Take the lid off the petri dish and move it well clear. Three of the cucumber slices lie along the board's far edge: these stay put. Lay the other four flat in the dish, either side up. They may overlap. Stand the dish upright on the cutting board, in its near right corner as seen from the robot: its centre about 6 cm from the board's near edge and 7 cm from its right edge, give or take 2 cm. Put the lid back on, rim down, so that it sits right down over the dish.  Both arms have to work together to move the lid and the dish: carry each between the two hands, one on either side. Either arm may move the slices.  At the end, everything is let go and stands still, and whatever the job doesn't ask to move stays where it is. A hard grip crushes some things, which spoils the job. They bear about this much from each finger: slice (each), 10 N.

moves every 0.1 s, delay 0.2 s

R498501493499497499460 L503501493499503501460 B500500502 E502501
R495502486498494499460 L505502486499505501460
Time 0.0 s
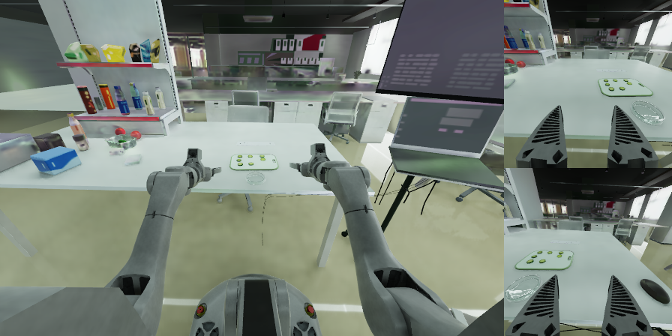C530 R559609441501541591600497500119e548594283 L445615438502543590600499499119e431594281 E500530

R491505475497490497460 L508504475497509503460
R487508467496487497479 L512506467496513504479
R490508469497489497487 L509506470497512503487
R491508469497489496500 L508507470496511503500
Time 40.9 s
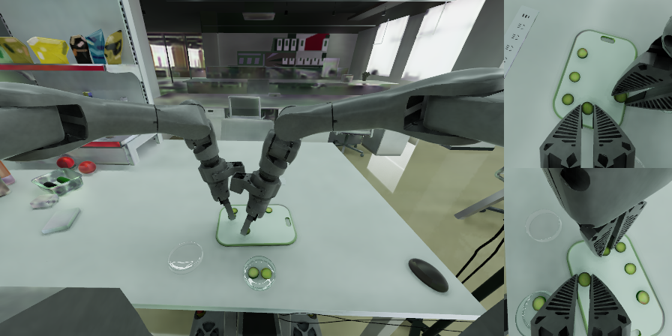C530 R499628364473596507528501596029e590525326 L487627382521598507531500405026e421509321 E500530

R516497492502495504500 L508497477501505495500
R518499489502494505500 L510500471501507494500
R517499489502495504500 L509501474501506495500
R517498490502495504500 L508501474501505495500
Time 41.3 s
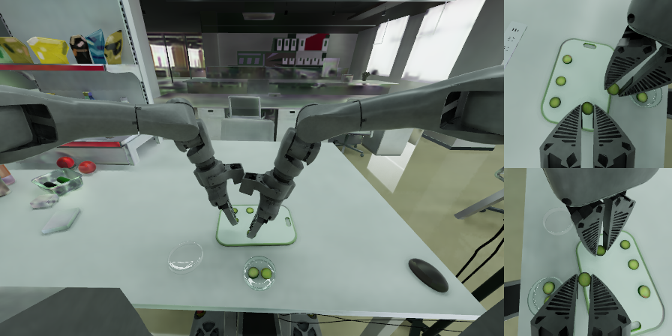C530 R505625359468595505521502598029e600523323 L490625373527596506524499403026e413509317 E500530

R519499487502493505500 L509501470501506494500
R516499490502494504500 L508501473501506494500
R516498490502494504500 L507502474501506495500
R518499487502493505500 L508503472502507494500
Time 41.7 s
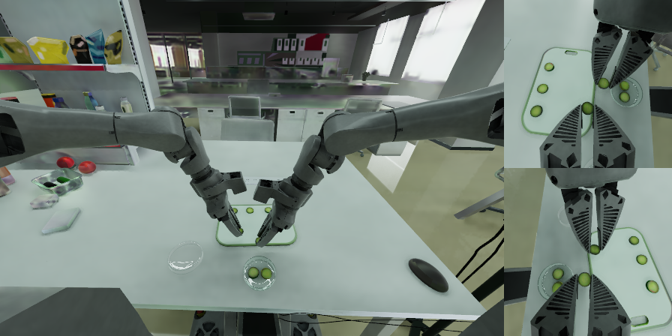C530 R512626351461592502511502599029e614524314 L495625359536593504514498401026e405511310 E500530

R515499489502495504500 L507502476502505495500
R510498488502496504500 L507502476501504496500
R507499485502496503500 L509502475501504497500
R506499485501496503500 L509503476502504497500
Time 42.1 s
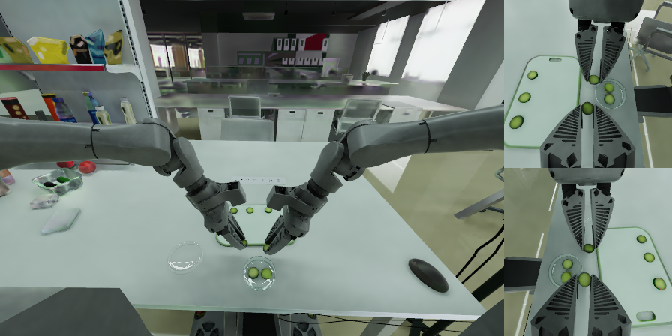C530 R518627345456590500503501600029e623525305 L499625348544590502506499400026e399513305 E500530

R500499487501498502500 L508503481
R495500489 L507503486
R494501489 L506502487
R496501490 L504502490
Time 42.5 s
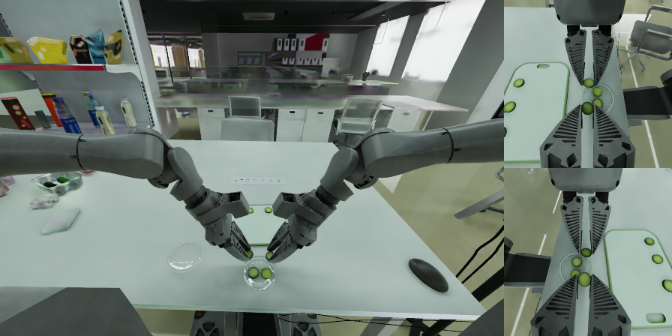C530 R519626338453588499499501600029e627526299 L503626339547588501502500400026e397514302 E500530

R497501492 L503501492
R497501494 L502501493
R498501497 L501501497
R498501498 L501501497
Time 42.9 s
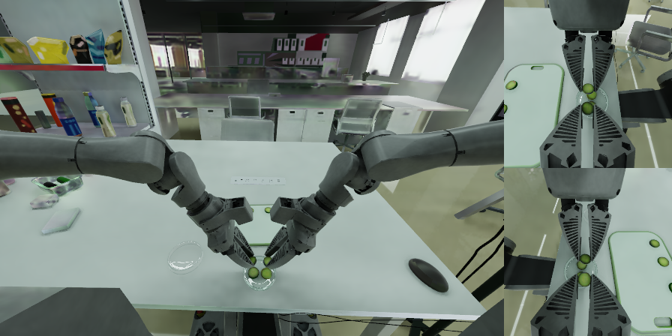C530 R517627334453588499499500600029e627526299 L505626335547588501502500400026e397515302 E500530

R497500497 L501501496
R496500495 L502502495
R496500496e499505501 L501502496
R498500498e499505500 L500501498
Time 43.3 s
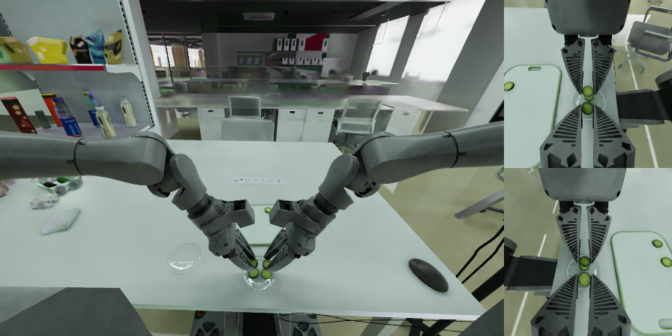C530 R517627332453588499500501600029e627526299 L506626333547588501502500400026e397515302 E500530

hold
R501501502
R500500503
R500500503
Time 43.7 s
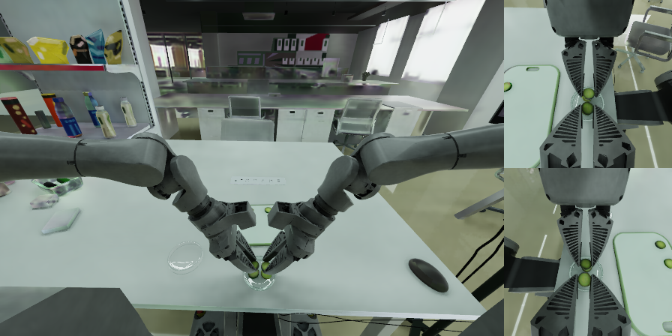C530 R516627331453588499499501600029e627528299 L507627332547588501502500400026e397515302 E500530

R500500503
R500500503
R500500503
R500500502
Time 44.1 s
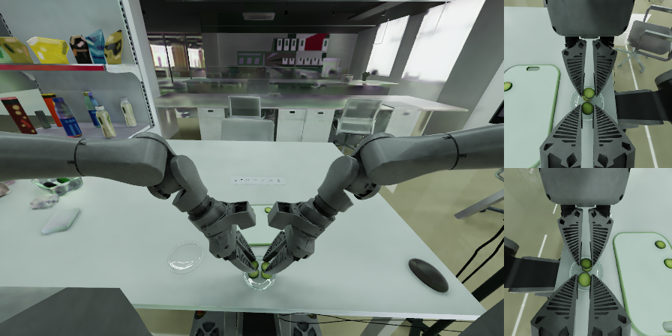C530 R516627331453588499499501600029e627528299 L506627332547588501502500400026e397516302 E500530

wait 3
R500506501 L500506500
R499512501 L500512500
R500516498 L500516501
R500517496 L500516502
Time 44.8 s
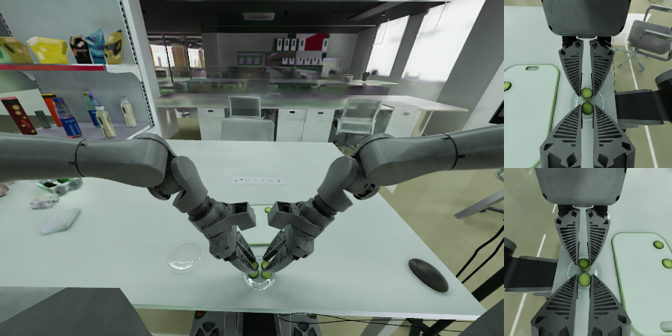C530 R516628332453588500499500600029e627528299 L506628331546589501502500400026e397516303 E500530

R500511497499499500506 L500510502500500500506
R501505497499499500506 L501503501500500500506
R501494497499500500505 L500493502500500499505
R502486497 L499485501
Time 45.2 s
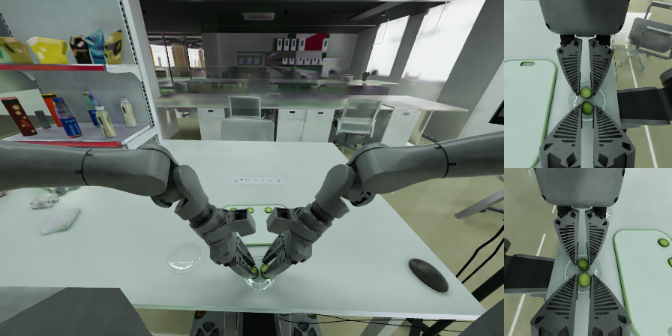C530 R515633332453588500499499600032e626530299 L506633331546589501502500400028e398518303 E500530

R510485497499500502521 L492485501500500497523
R516490498500500505521 L485490501500500495523
R518494499500501505512 L483494503500500495512
R514494499499501505500 L486495502500500495500
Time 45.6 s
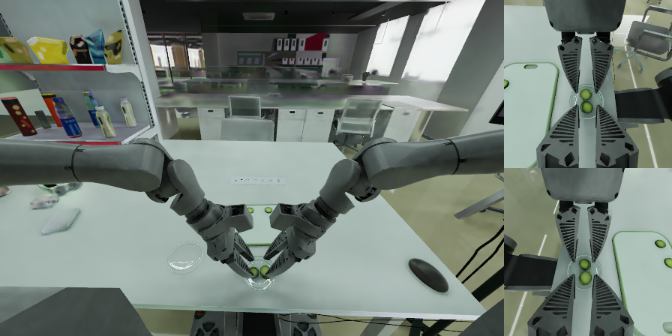C530 R518629332451587499498500600047e628529296 L504629331548587500501500400046e395517300 E500530

R510495500499500504500 L490496502501499496500
R509499500 L491499502501499497500
R508501500500501502500 L493501500
R508502499500501503500 L493502500500500498500
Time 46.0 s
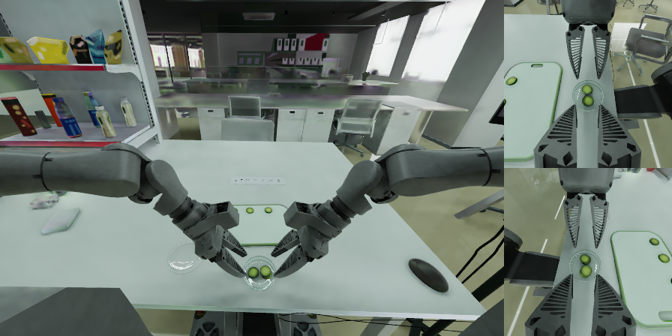C530 R523627332446584499498500600053e633530286 L499627332553585501502500400052e390516291 E500530

R508502498 L493502501500500497500
R508503497499500502500 L492503500500500497500
R506502497 L494502501
R503502498 L496501501
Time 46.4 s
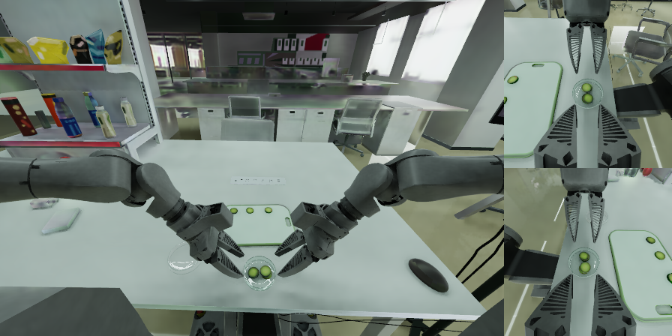C530 R526627332444583500499499600053e635531281 L497627332556583501502500400052e388517288 E500530

R501502497 L498501501
R501502497
R500502497
R500502497
R500501498
hold
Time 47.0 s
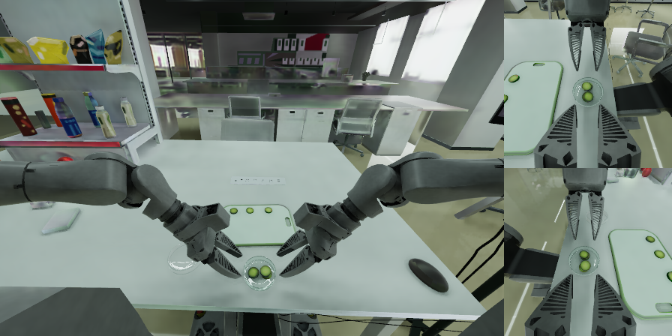C530 R527628332443582500499499600053e636532280 L496627332557582501502500400052e388517286 E500530

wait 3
R498505499 L502506500
R497511499 L503511500
R495517499 L506516500
R494520499 L507519499
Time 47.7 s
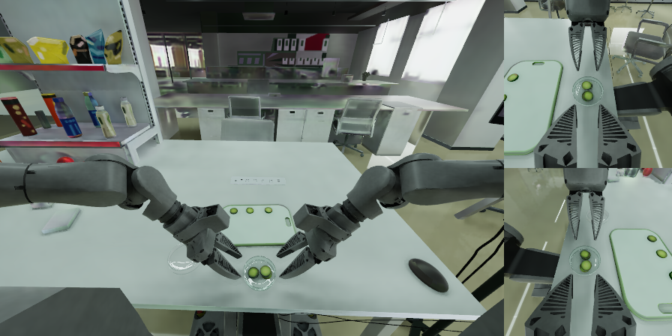C530 R526629332443582499499500600053e635532280 L496629332557582501502500400052e388518287 E500530

R494515499 L508514499
R494508500 L507507500
R494503501 L507502500
R495500501 L506501500
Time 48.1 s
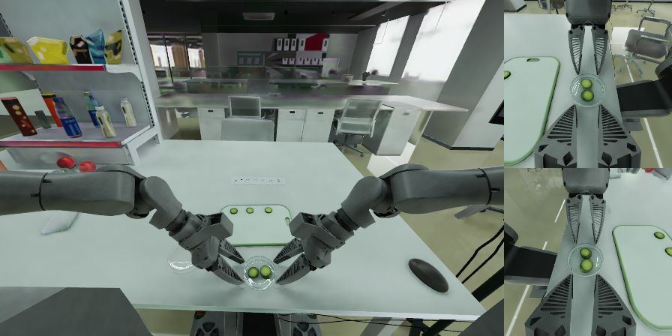C530 R524635331443582499498500600053e634533283 L498635332557582501502500400052e389520290 E500530

R495498500 L506499498
R494496499 L505497498
R493493498e499492505 L506494498
R493491498e499490505 L507492498
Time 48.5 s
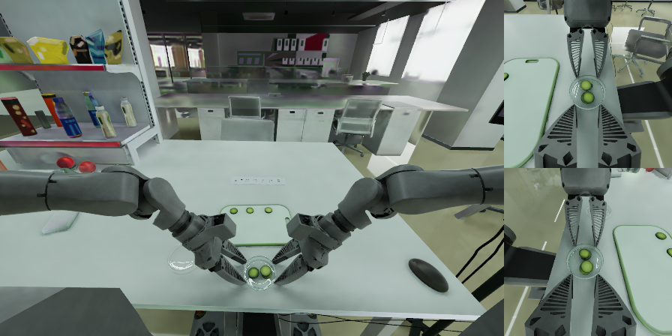C530 R523636331444583500499500600053e634533285 L500635332557582501502501400052e390521291 E500530

R493484500 L507487499
R493481500 L506483500
R498479510 L511479510
R503477521 L516478521
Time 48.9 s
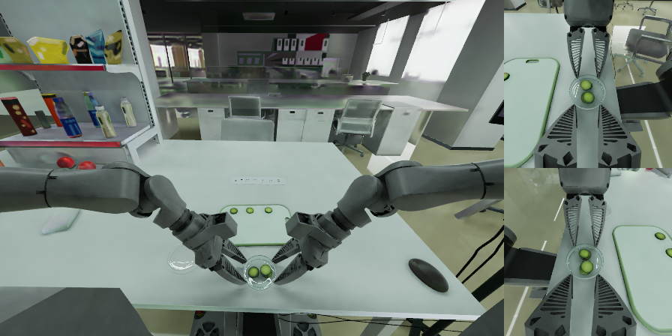C530 R523634331445583500499500600054e633531286 L500633331556583501502500400053e390520292 E500530

R506483530 L520485530
R507490533 L521493533
R506494531 L520496531
R507495531 L521496530
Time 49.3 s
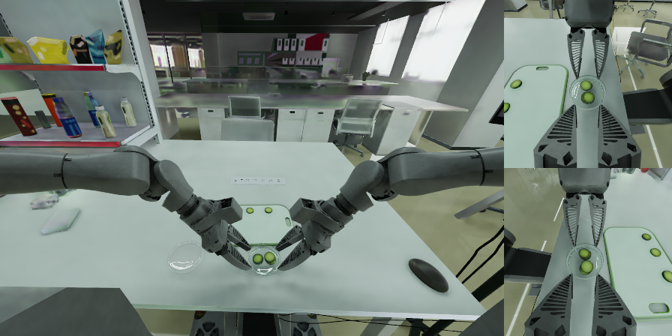C530 R527629340445583500499500600054e633529287 L504629340556583501502500400053e394518297 E500530

R508497531 L523496531
R508498530 L523496530
R508498530 L523496530
R507498528 L522495528
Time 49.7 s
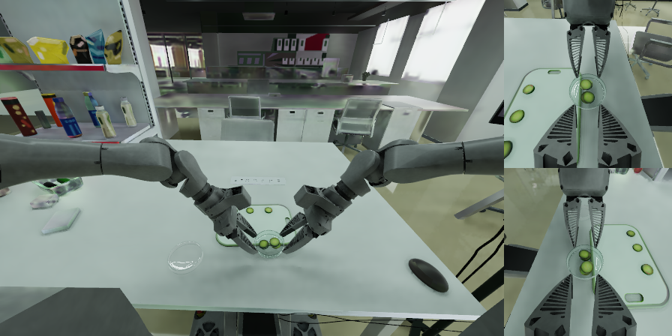C530 R532629353444583500500500600054e631529292 L509629353555583502503500400053e401519307 E500530

R505498524 L520495524
R501498515 L516495515
R500499512 L515497512
R499501511 L514498511
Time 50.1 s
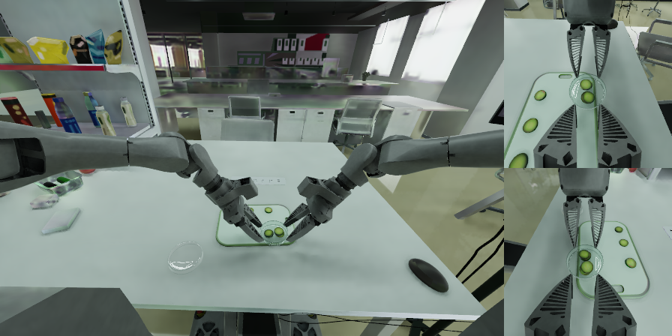C530 R537629363444583500500500600054e628529297 L513629363555583501503500400053e408519314 E500530

R498501510 L514499511
R498500508 L513498509
R497499506 L512497507
R496499505 L511497506
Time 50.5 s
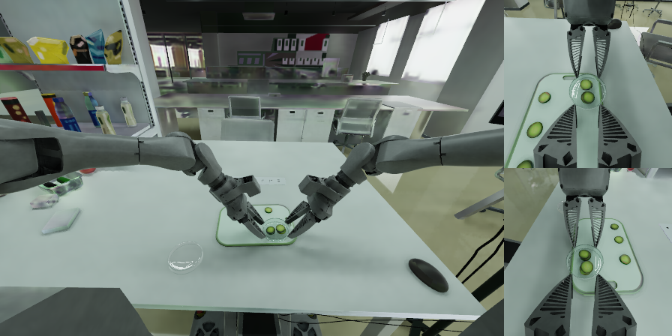C530 R539631368444583500500500600054e627530299 L516631368555583501503500400053e412520317 E500530

R495499505 L511498505
R495500505 L511498505
R496500505 L511498505
R495498503 L510496503
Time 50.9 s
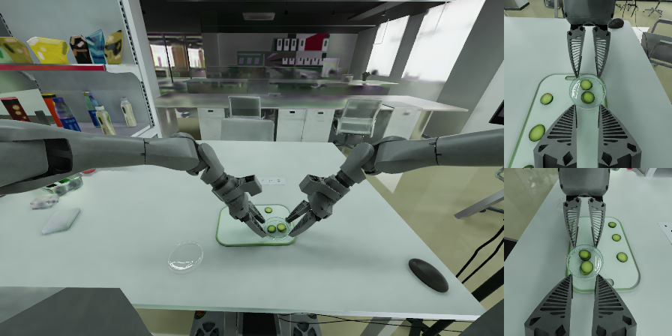C530 R540632370444583500500500600054e626531300 L517632370555583501503500400053e414521318 E500530

R494497501 L509495501
R493496499 L508494500
R493496499 L509494500
R493496499 L509494500
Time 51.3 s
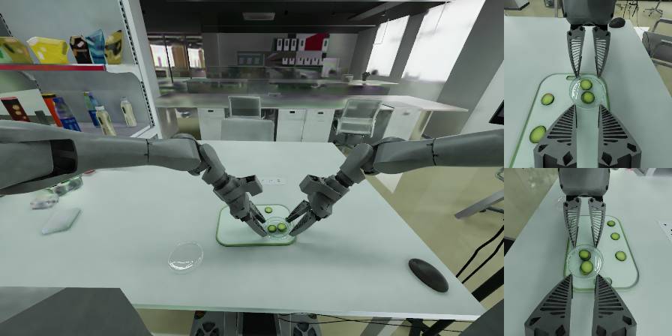C530 R540633371444583500500500600054e625531301 L517633371555583501503500400053e415522319 E500530

R493496499 L508494500
R493496499 L508494500
R493496499 L508494500
R493496499 L508494500
R493498499 L508495500
R493500499 L508496500
R497501500 L503499501
R502502501 L497501501
R505499500 L493499500
R509497500 L489497501
R509490502 L492490500
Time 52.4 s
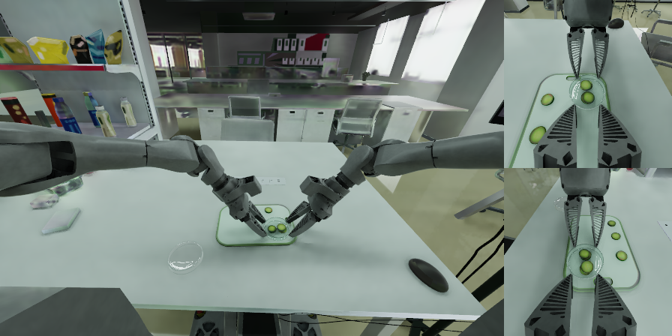C530 R540634371443582499499500600054e625532301 L517633372557582501502500400053e415522318 E500530

R506483503 L497482500
R498472501 L492472498
R492464498 L485464496
R479474495 L475475494
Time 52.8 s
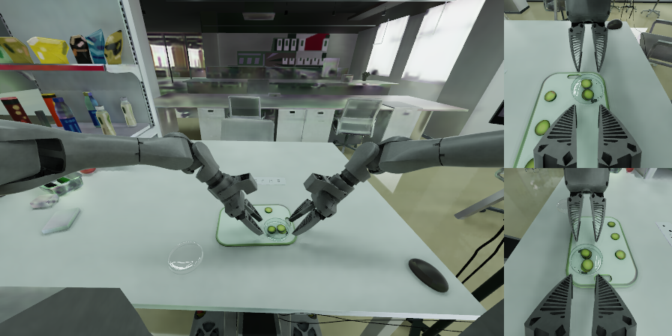C530 R543631371443582499498500600054e626531300 L514631371557582501501501400053e412521317 E500530

R469487493 L468489491
R466495491e496503506 L466497489
R464496490e495505507 L466498489e477503476
R465502485 L465498489e478504475
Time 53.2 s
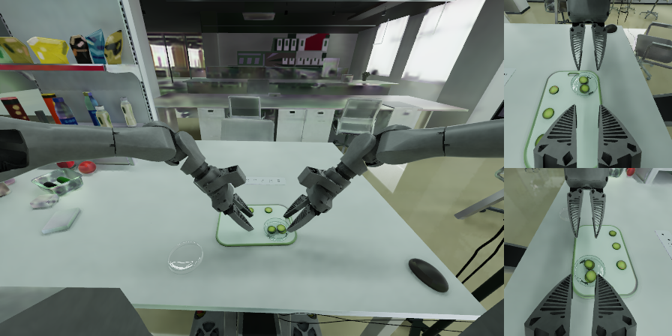C530 R535623368443582500499500600054e626527300 L503622368557582501502500400053e404516309 E500530

R465502485 L466502487
R465499487 L466501487
R464500486 L465500487
R464500486 L466500488
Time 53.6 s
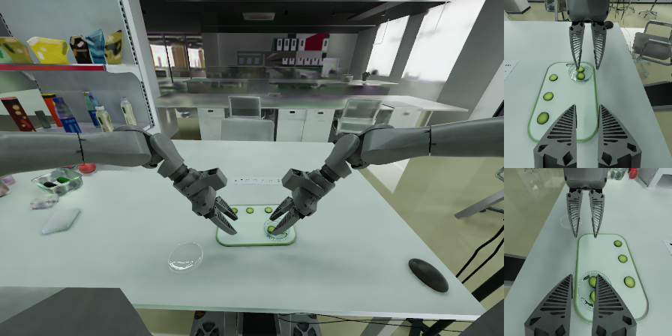C530 R522623363443582500499500600054e624528303 L489622363557582501502500400053e395516300 E500530

R464500486 L466500489
R464500486 L466500488
R465500486 L466500488
R465500486e485510513 L466500488
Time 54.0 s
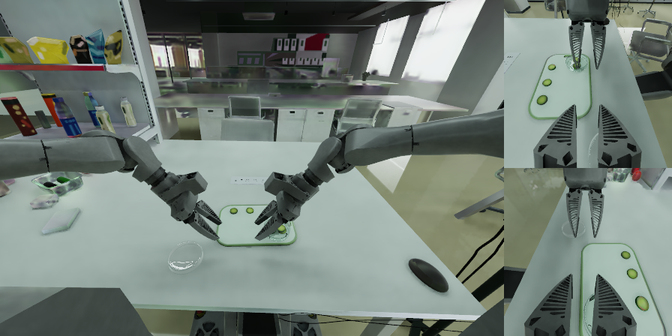C530 R508623359443582500499499600054e619529308 L476622359557582501502500400053e390515290 E500530

R465500485e483511513 L465501488
R466504482 L465501489
R466502483 L465501489
R464501485 L470501491499500500500
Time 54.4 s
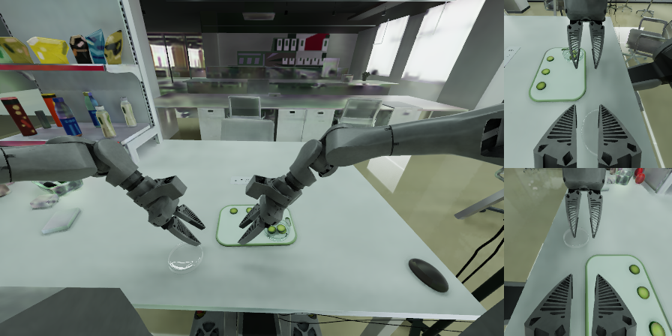C530 R495623354443582500499499600054e613531313 L462623353557582501501500400053e386515282 E500530

R478501489 L478496498501499500500
R479500490 L478491502504499500500
R476499492 L473483511506499500500
R474500491 L471480515507499500500
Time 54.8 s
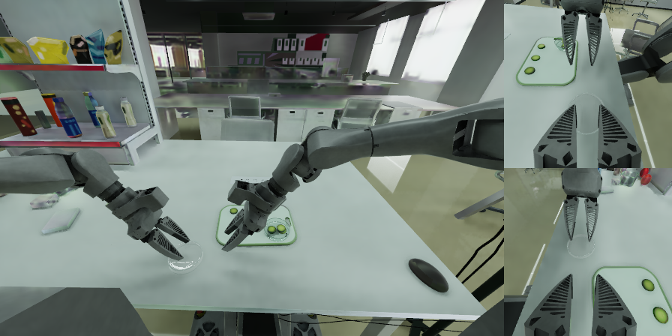C530 R484624349443582499498500600054e606533318 L452628344557582496501494400053e385513278 E500530

R479501492e485510506 L475481516507500500500
R483500493e488509504 L483483514506500500500
R487501493 L487491507
R490500496 L490492507
